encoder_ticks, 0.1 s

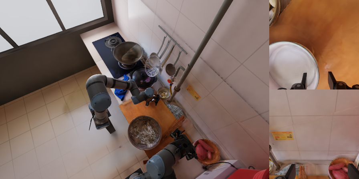R joints -9 -43 -101 -112 34 74, 373 -269 630, 84 0 -55, -1 -100 -2, 88. L joints -97 -101 -125 -38 98 38, 466 192 112, 12 12 -99, -70 -70 -17, 40. Camera 58 -215 1419, 25 40 -88, 85 -52 0
1942,1562,898,778,2440,2885,88,939,900,629,1612,3162,2477,40

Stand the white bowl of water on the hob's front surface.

1942,1562,898,778,2440,2885,88,941,895,626,1620,3162,2479,40
